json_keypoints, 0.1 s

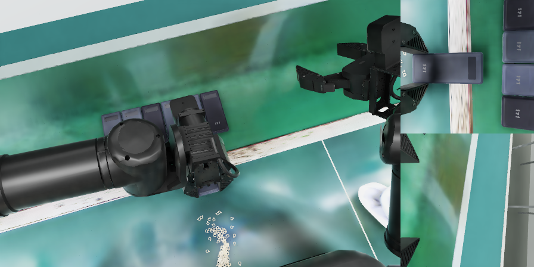R 479 -345 122, 77 21 -60, 25 -97 -2, 108. L 283 -44 35, -17 0 -99, -1 -100 0, 47. Camera 150 12 743, 34 -10 -93, -28 -96 0
{"right": {"points": [386.2, -370.3, 193.7, 463.0, -283.5, 122.7, 494.6, -407.3, 120.5]}, "left": {"points": [303.4, -43.3, 153.4, 282.6, -77.1, 35.3, 283.3, -10.2, 35.0]}}

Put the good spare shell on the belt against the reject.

{"left": {"points": [310.0, -49.7, 152.5, 290.3, -73.8, 34.0, 291.1, -23.7, 34.2]}}
